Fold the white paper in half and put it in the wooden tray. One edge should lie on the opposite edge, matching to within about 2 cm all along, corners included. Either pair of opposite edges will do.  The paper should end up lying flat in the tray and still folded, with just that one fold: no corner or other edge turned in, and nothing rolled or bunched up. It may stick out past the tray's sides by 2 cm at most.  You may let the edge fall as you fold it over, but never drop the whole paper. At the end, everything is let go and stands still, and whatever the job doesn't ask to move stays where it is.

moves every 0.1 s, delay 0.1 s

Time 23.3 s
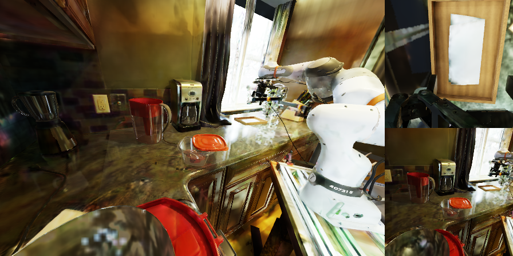C522 R653548534496599513532514406089e660495406

hold
hold
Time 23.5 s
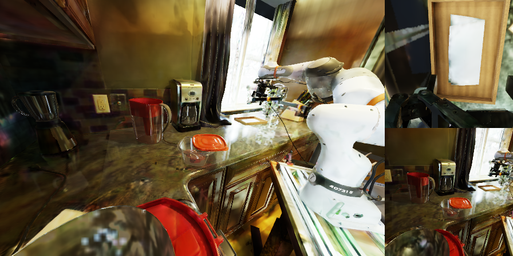C522 R653548534496599513532514406089e660495406

done
